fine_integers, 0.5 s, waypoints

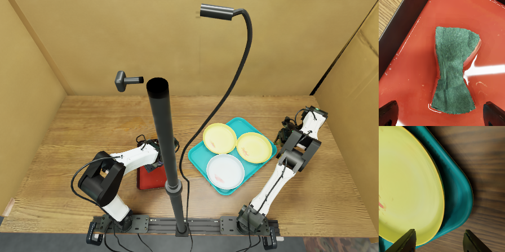R 371 -461 78, 6 39 -92, -7 -92 -39, 35. L 274 157 70, 34 33 -88, 63 -77 -4, 68. Camera -163 -40 994, 57 2 -82, 2 -100 -2
37102,-46099,7837,-27403,1050,-579,3458,27436,15655,7046,-27054,-9486,-6489,6824

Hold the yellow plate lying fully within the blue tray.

37102,-45477,6371,-27295,1245,-123,3310,28136,15396,6825,-27109,-9910,-6544,6799
